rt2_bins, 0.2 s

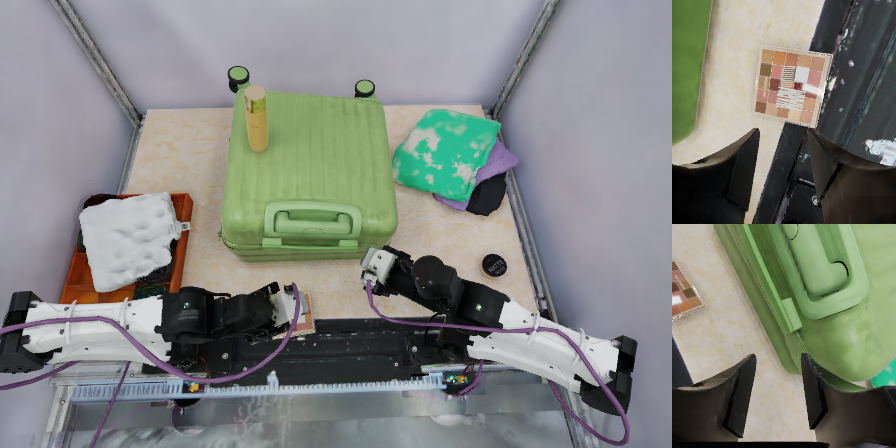R 159 -115 172, 59 71 -38, 80 -45 40, 46. L 69 105 107, 32 -54 -78, -94 -30 -17, 48. Camera -150 -17 956, 46 -3 -89, -3 -100 1

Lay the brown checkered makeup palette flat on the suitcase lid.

0 123 137 117 130 126 132 120 120 128 106 130 129 125 115
